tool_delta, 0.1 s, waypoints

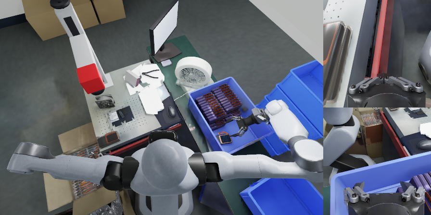R 395 1024 376, -66 75 -10, -15 0 99, 85. L -361 1276 279, 21 84 49, 51 33 -79, 0. Camera 1214, -1 89 46, 100 1 0

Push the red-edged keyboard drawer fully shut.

R500500500500500500501 L500478507502500501500
